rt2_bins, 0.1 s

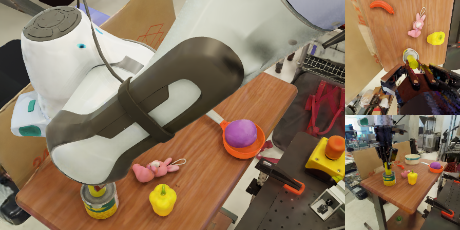R 563 166 98, 0 0 -100, -100 9 0, 30. Camera 218 385 743, 39 -50 -77, -79 -61 0

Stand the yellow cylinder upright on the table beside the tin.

0 128 137 141 128 128 128 254
